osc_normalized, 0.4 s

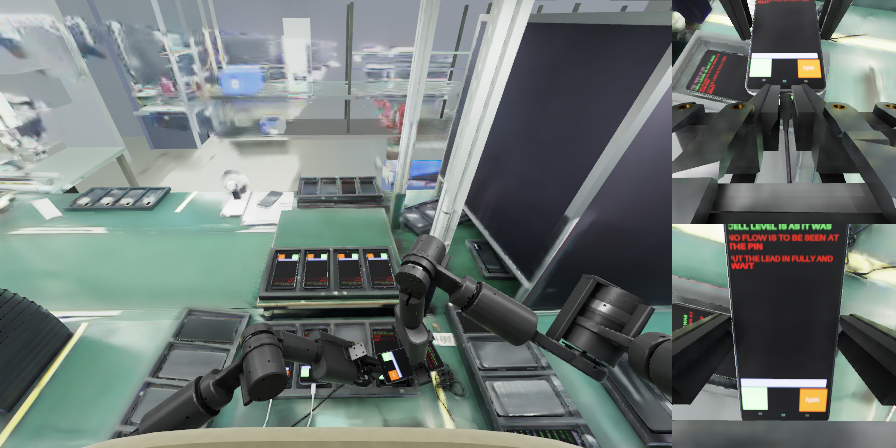R 449 -191 56, 6 -17 -98, -97 -25 -2, 74. L 425 -97 73, 18 -68 -71, -97 -25 -2, 9. Base. Camera 113 0 753, 80 0 -61, 0 -100 0

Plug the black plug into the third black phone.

[-0.001, 0.002, 0.000, 0.000, 0.000, 0.000, -0.61, -0.004, 0.014, 0.013, 0.000, 0.000, 0.000, 0.47, 0.000, 0.000, 0.000]
